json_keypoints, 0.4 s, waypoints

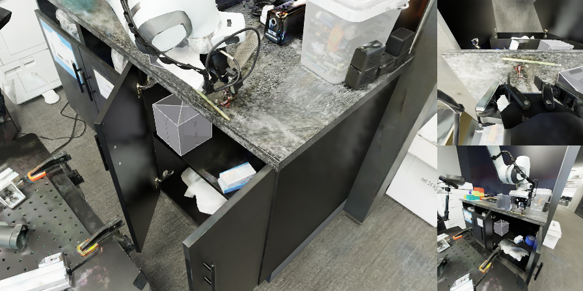R 744 -20 438, 33 3 -94, -9 100 0, 66. Camera 261 -601 1028, 43 53 -73, 78 -62 0
{"arm": {"points": [704.4, -23.5, 550.9, 748.5, -62.5, 437.8, 740.5, 23.2, 437.9]}}

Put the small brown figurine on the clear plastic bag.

{"arm": {"points": [711.9, -21.9, 527.5, 756.9, -61.4, 415.0, 749.7, 24.1, 414.8]}}
